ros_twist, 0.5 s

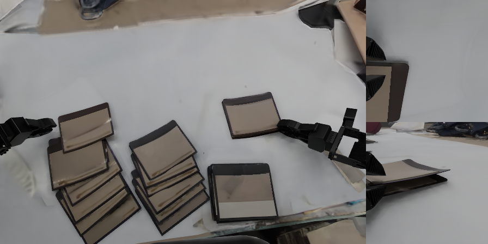R 429 -382 40, 64 63 -44, -25 -36 -90, 15. L 534 416 47, 50 -36 -79, 26 -80 54, 21. Camera 149 4 720, 45 -6 -89, -14 -99 0

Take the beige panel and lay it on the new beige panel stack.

right_twist: {linear: {x: -0.022, y: -0.023, z: 0.005}, angular: {x: 0.00, y: 0.00, z: 0.00}}
right_gripper: {position: 0.016}
left_twist: {linear: {x: 0.000, y: 0.000, z: 0.000}, angular: {x: 0.00, y: 0.00, z: 0.00}}
left_gripper: {position: 0.022}
